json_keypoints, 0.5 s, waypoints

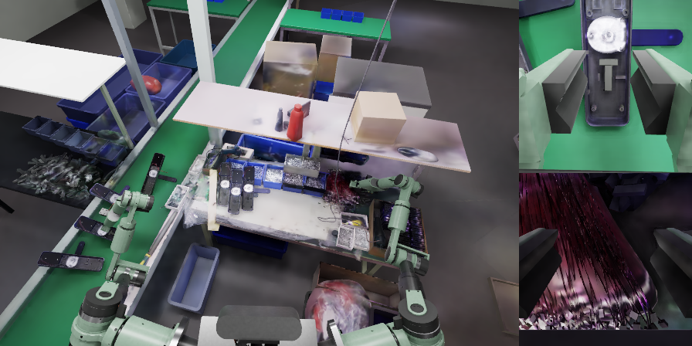R 762 -514 84, 50 20 -84, -10 -95 -28, 58. L 471 676 152, 12 56 -82, 98 -20 1, 28. Camera -108 5 1244, 63 0 -77, 2 -100 2
{"right": {"points": [701.6, -537.9, 185.0, 765.3, -476.9, 94.9, 757.8, -550.9, 72.9]}, "left": {"points": [456.8, 607.9, 250.0, 495.0, 670.7, 152.1, 447.6, 680.4, 151.8]}}

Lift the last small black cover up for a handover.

{"right": {"points": [724.2, -566.0, 146.6, 777.2, -526.7, 38.7, 775.8, -606.3, 38.4]}, "left": {"points": [456.4, 607.2, 247.0, 494.5, 669.6, 148.6, 445.4, 679.7, 148.7]}}
